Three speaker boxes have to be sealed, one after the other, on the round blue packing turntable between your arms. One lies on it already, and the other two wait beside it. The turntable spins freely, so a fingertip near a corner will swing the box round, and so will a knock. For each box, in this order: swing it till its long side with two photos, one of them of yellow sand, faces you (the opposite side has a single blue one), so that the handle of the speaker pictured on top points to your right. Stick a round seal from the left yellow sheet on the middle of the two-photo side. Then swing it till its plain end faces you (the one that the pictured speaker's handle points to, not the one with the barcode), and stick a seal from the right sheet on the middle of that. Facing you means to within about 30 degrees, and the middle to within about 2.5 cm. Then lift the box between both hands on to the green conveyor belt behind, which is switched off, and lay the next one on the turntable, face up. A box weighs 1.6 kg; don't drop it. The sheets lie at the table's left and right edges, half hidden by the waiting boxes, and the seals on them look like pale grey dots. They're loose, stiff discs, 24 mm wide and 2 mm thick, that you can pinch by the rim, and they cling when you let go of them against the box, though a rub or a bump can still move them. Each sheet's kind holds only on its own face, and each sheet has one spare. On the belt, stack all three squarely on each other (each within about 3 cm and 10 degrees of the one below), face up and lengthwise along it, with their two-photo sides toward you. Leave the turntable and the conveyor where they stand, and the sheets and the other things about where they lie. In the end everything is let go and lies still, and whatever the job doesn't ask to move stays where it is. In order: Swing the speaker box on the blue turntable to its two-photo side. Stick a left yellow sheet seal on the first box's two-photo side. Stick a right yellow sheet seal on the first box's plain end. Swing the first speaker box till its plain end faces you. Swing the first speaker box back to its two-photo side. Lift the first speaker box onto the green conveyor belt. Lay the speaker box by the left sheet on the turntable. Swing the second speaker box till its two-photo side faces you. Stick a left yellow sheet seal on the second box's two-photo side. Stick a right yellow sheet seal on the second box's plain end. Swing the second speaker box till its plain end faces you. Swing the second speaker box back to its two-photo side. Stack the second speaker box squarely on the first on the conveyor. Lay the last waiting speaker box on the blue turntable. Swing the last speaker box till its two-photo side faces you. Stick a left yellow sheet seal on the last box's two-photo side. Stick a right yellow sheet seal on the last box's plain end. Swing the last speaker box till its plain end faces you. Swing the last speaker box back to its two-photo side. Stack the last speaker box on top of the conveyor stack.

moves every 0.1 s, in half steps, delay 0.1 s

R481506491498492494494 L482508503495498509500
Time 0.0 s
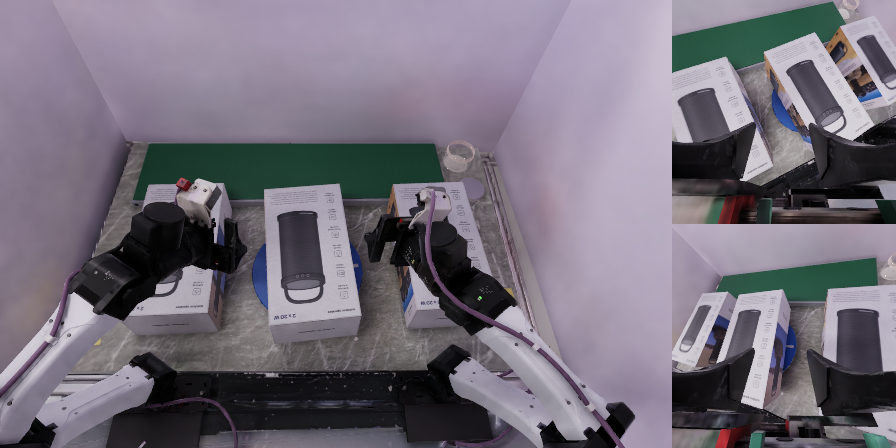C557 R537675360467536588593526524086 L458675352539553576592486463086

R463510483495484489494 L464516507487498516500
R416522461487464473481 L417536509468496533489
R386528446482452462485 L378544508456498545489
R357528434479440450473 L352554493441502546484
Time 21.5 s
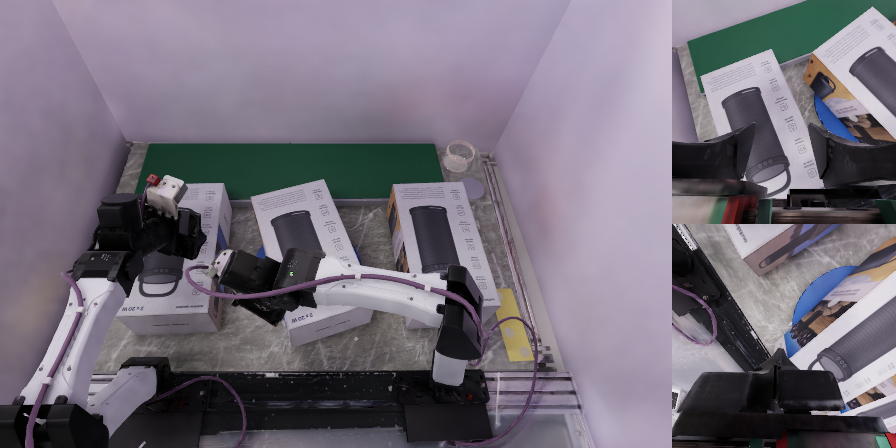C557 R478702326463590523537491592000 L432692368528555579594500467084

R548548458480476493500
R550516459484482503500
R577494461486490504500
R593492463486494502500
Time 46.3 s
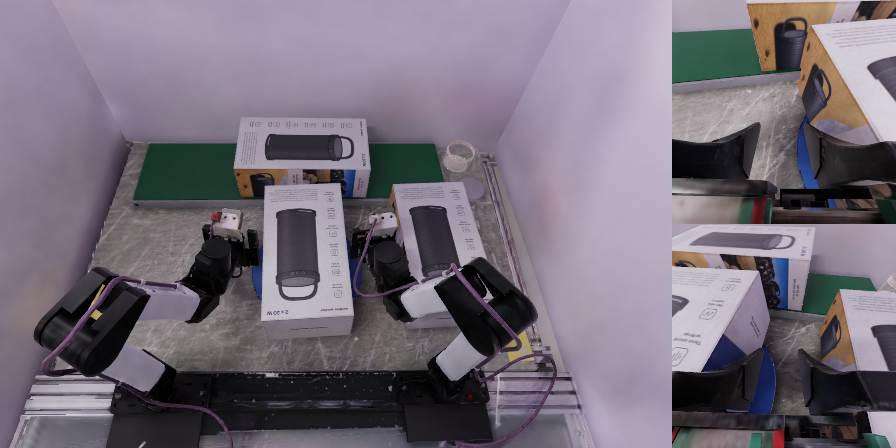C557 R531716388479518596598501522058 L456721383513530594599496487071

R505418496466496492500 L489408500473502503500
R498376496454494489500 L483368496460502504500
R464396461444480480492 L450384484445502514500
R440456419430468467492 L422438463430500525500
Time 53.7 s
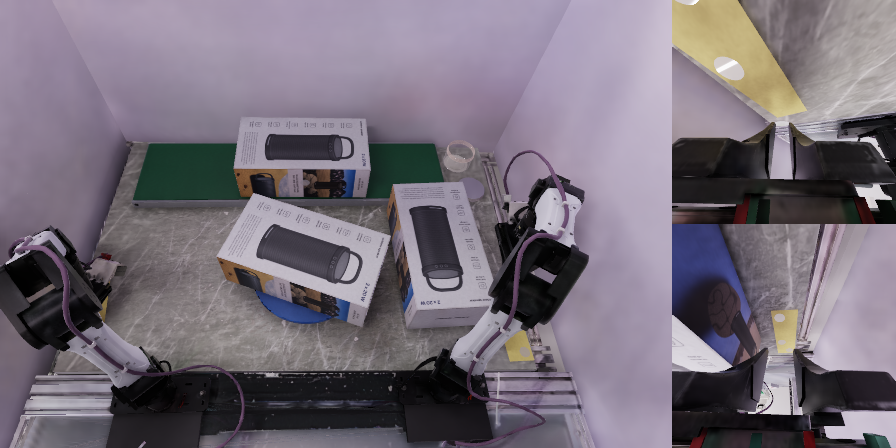C557 R620718360505600497600495504042 L370730325494598481596500471023

R503560486480502493500 L623368539553506491500
R501530482490504496500 L654398550548506491500
R495514478493502499500 L678418547545504488500
R490512476493502503500 L684426531545498483500
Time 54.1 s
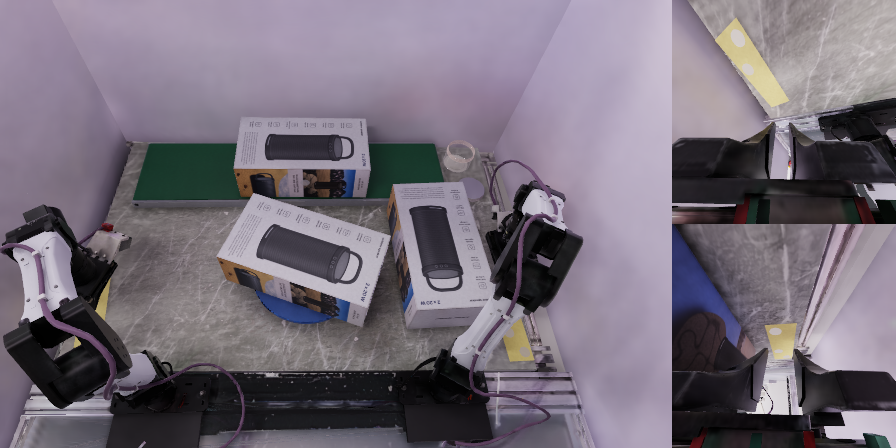C557 R621727361510599489599491505042 L386710333493599511593511466023

R487512475491502504500 L681430498543492473500
R487512475491502504500 L680434474540490466500
R488510477493500503500 L665448474534490466500
R491504484494500502500 L651462482529492471500
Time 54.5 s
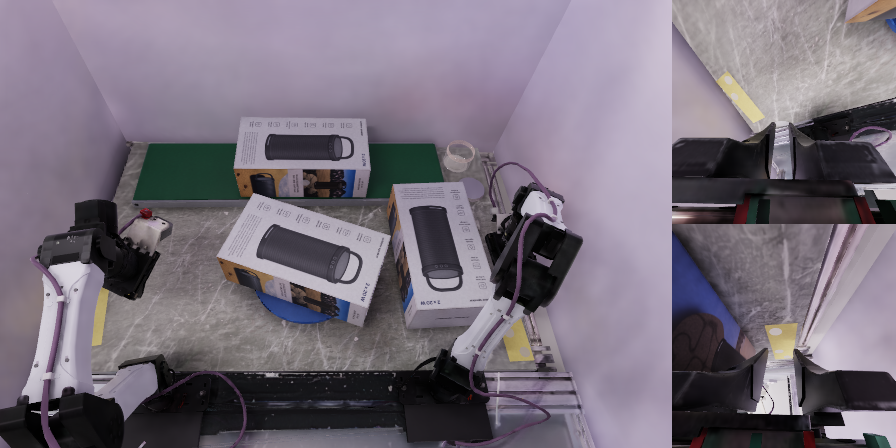C557 R620729359509599486600492505042 L417697334505593537592511462023

R494500492 L633488516526488485500
R499496498 L616508549527480497500
R500496500 L623518570538474502500
R501496502 L634516582549468499500
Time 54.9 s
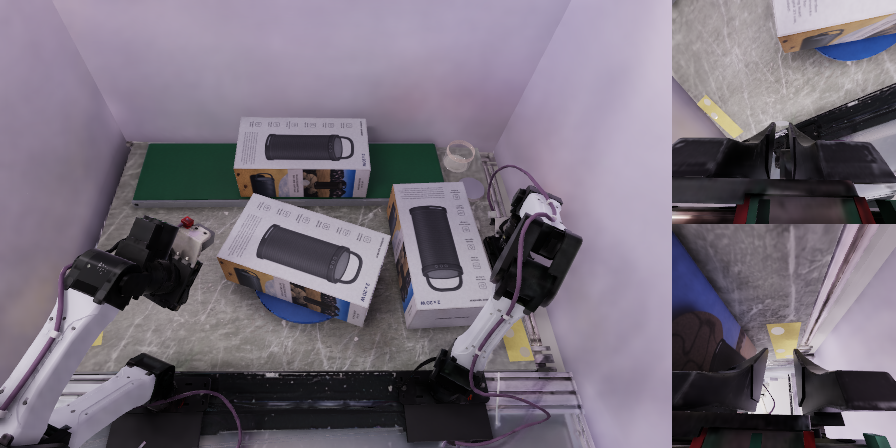C557 R620729358509599485600492505042 L437697333513590542589508454023

R501496502 L653508566563468484500
R501496502 L668500549570470471500
R500496500 L668492518572472455500
R501496502 L670488498569474443500
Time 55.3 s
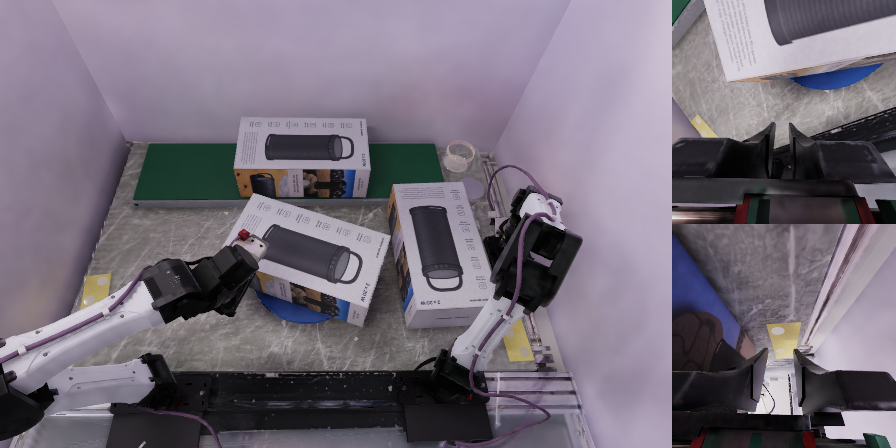C557 R620729358509599485600492505042 L461704335512581557588518456023

R501496502 L644502496569478436500
R501496502 L618512502570478434500
R500496500 L578528530570478438500
L558530550570480440500
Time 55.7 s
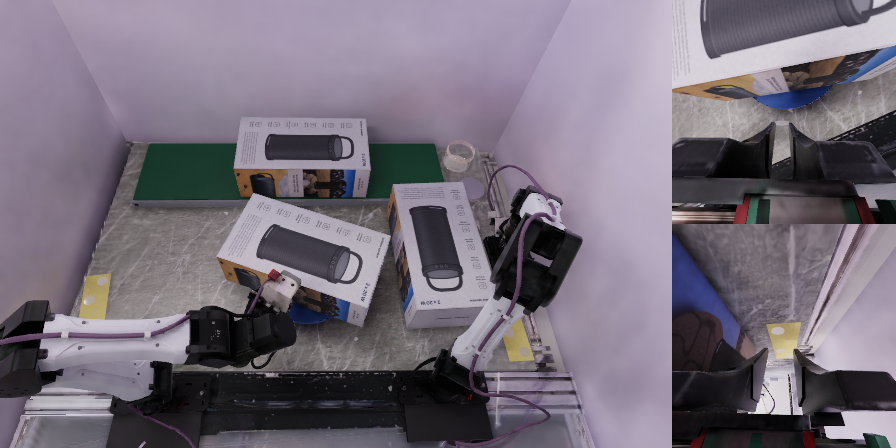C557 R620729358509599485600492505042 L482715329527558577590514458023

R501496502 L542506554558482447500
L539480546550486453500
L537452537537488459500
L532442525527490465500
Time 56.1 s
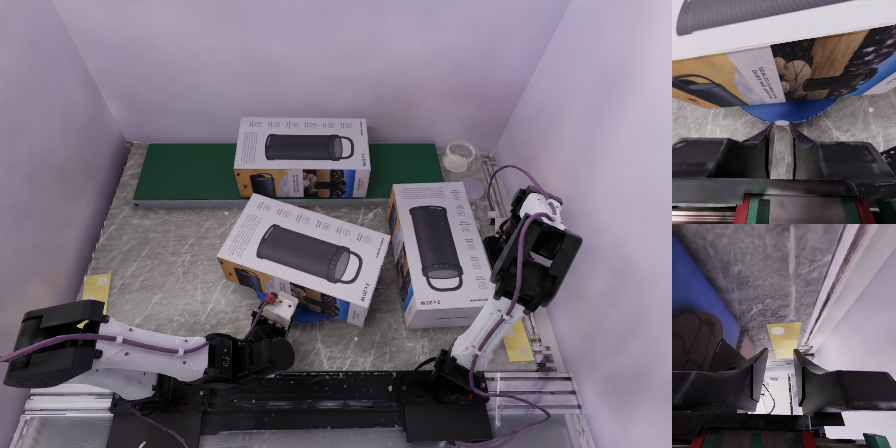C557 R620729358508599485600492505042 L484724334530538587593510464023

L521444519519490473500
L510456513514490481500
L502468510512492488500
L499472509511492491500
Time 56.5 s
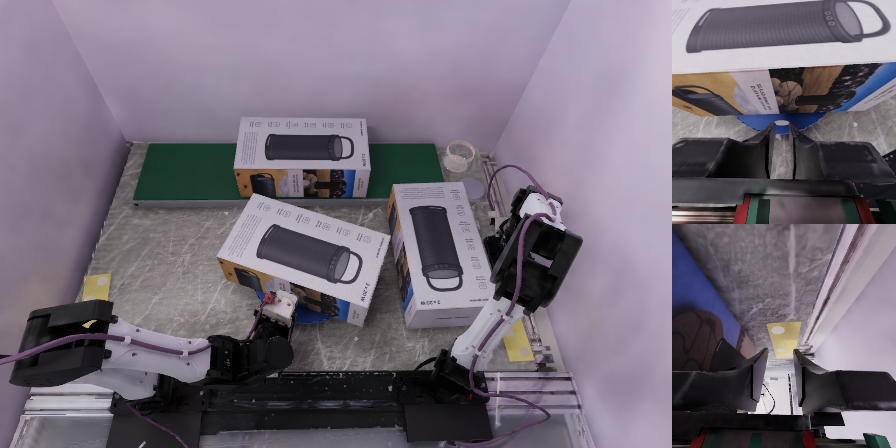C557 R620729358509599485600492505042 L487720335532532589594504465023

L499476509510494492500
L498484505505496496500
L497492503
L496498502
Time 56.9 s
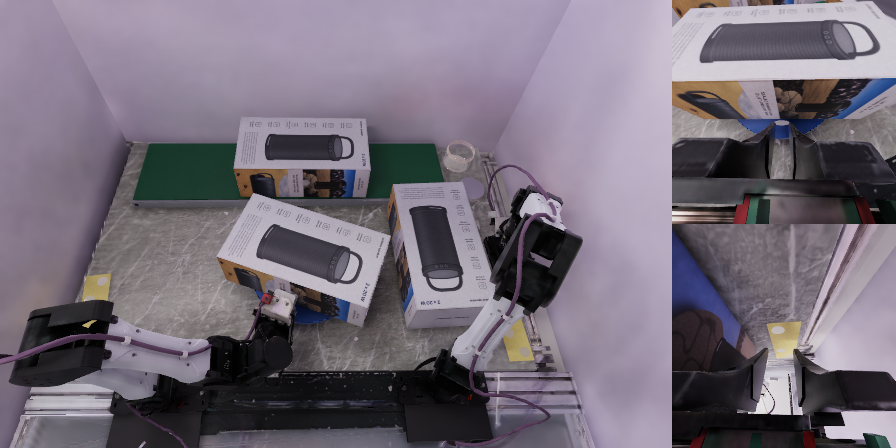C557 R620729358509599485600492505042 L487717337530527591595502468023

hold
hold
hold
hold
